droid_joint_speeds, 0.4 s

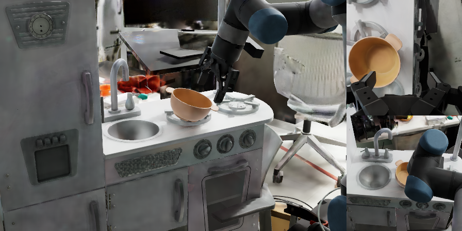R joints -210 -74 98 -126 -74 82, 640 -141 385, 32 13 -94, -90 37 -25, 85. Camera -196 916 835, 63 -69 -36, -74 -67 0

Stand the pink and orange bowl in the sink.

[0.00, 0.00, 0.00, 0.00, 0.01, -0.01, 0.00]
